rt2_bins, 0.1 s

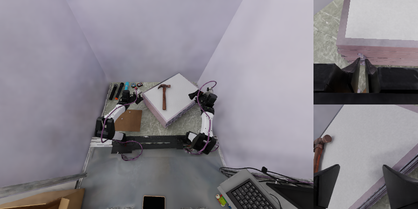R 341 -351 252, 93 15 -33, -4 -85 -52, 87. L 373 130 171, 57 -74 -36, -80 -61 0, 10. Camera -170 18 977, 51 -3 -86, -2 -100 3

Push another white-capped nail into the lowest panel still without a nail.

0 128 128 128 128 128 128 0 129 127 128 128 128 128 247
